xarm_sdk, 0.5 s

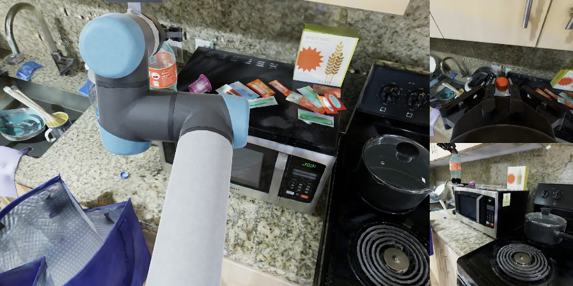R 685 341 524, 86 31 -42, 34 -94 0, 27. Camera 148 1 859, 63 24 -74, 36 -93 0
arm.set_servo_cartesian([684.8, 340.5, 523.8, -179.7, -65.2, 19.3])
arm.set_gripper_position(274)

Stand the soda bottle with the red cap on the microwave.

arm.set_servo_cartesian([723.6, 345.9, 519.0, -179.7, -65.3, 19.2])
arm.set_gripper_position(2)
